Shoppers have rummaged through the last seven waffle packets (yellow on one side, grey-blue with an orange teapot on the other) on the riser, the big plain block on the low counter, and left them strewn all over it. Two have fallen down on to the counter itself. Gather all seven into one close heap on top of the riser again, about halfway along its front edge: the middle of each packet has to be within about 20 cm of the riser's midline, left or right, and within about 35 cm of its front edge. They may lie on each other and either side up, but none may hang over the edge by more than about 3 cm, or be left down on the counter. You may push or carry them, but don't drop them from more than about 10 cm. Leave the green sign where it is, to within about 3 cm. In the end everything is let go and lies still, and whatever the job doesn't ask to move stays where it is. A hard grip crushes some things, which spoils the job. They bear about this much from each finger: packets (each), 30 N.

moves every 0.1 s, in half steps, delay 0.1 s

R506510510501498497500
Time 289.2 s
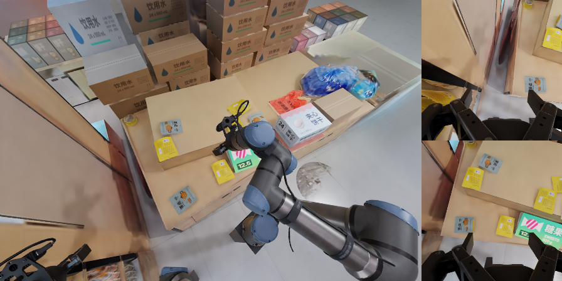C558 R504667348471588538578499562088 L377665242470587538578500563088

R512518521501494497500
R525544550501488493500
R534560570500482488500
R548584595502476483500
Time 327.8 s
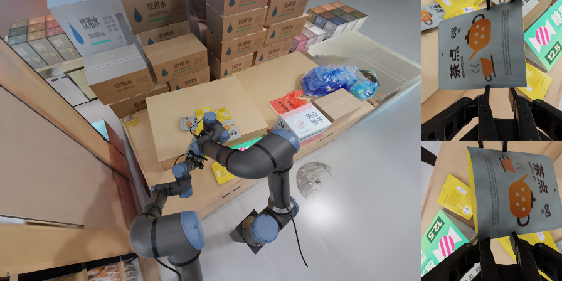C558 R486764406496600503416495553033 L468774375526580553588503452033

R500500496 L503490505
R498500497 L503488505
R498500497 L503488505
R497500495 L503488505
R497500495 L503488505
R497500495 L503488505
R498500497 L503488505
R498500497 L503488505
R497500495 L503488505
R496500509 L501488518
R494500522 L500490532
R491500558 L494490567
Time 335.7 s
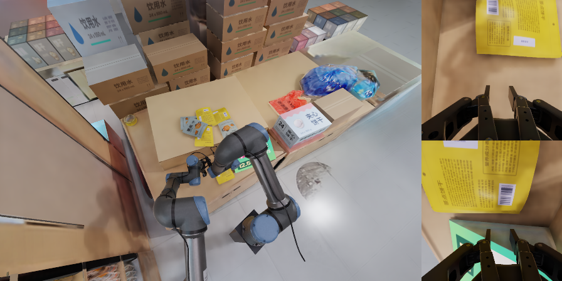C558 R529829400523597513455499589033 L478829376525596513539502408033

R497548499 L498542501
R496544500 L499538503
R493534499499500503500 L499530503
R486526496498500505500 L499524503
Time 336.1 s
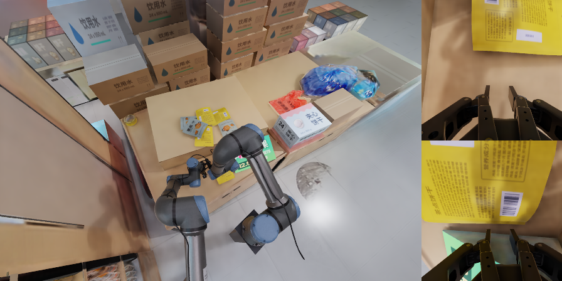C558 R529837400522597513455499589033 L478836376526596513539502408033

R479514491495500512500 L504512503
R473510488492500518500 L507508505
R470508487486500528500 L511502508
R466506489483500535500 L514504508
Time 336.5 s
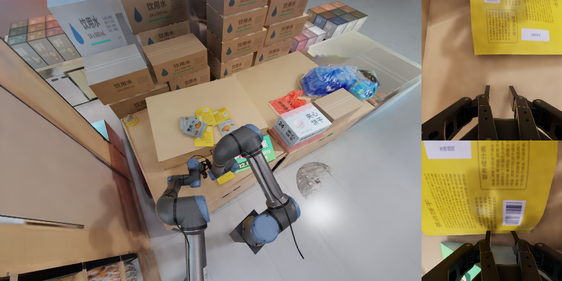C558 R525840398514599509455498589033 L479839376526596513539502408033

R471504489483500535500 L519502510
R474500490484498532500 L522504511
R484500493489498522500 L522502511
R489500497493500513500 L519502510
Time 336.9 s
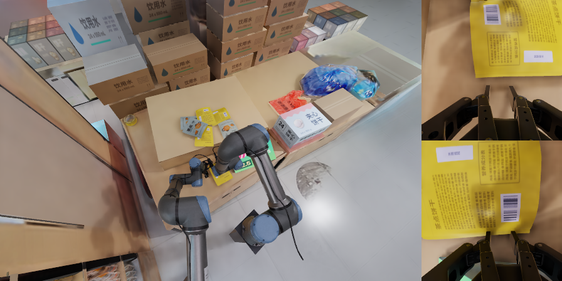C558 R520840396493600499455498589033 L482839378526596513539502408033

R495502498 L513502507
L509502504
L504500503
hold
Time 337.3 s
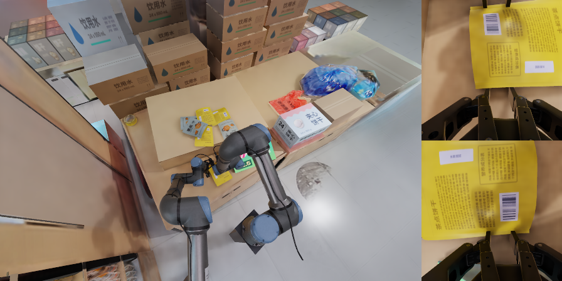C558 R519841395490599497455498589033 L485840379526596513539502408033

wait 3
R499500498
R496500497 L501500502
R496500497 L504500503
R496500497 L504500503
R496500497 L505500502
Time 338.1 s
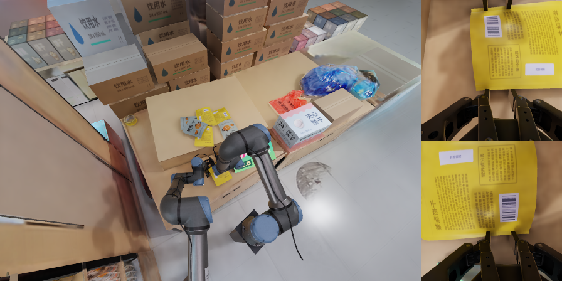C558 R518841395490599497455498589033 L485840379526596513540502408033

R495500496 L504500500
R496500497 L504500500
hold
L503500501
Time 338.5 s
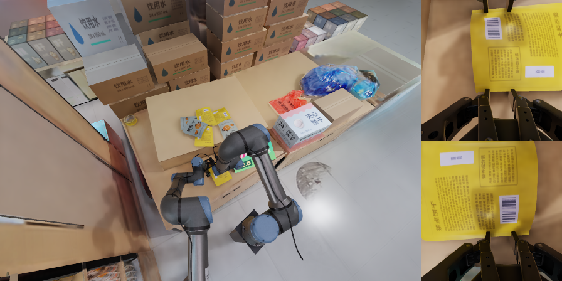C558 R518841395490599497455498589033 L485840380526596513540502408033

R497500499 L503500501
hold
hold
L503500501
hold
R497500499
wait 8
R499484498 L503486501
R499470498 L503470501
R497432502500498500500 L503432501502498499500
R495406503 L503404501
R490384506500494500500 L500382500501494497500
